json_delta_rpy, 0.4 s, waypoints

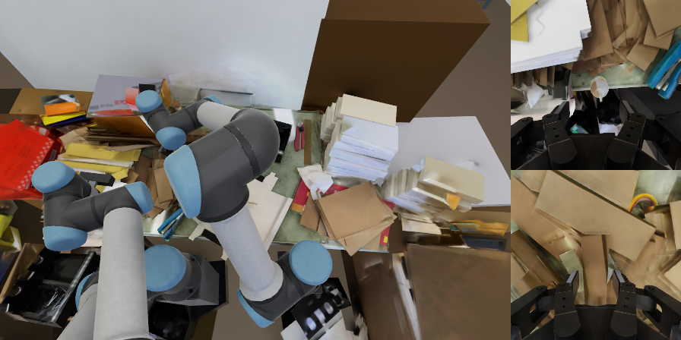R 473 245 55, 3 -5 -100, -86 51 -5, 42. L 168 400 137, 0 0 -100, -16 -99 0, 62. Camera -120 -41 962, 47 -2 -88, -4 -100 1

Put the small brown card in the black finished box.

{"right": {"position": {"x": -0.6, "y": -0.7, "z": -2.3}, "rotation": {"roll": -0.1, "pitch": 0.0, "yaw": -0.1}}, "left": {"position": {"x": 0.0, "y": -0.1, "z": 0.1}}}
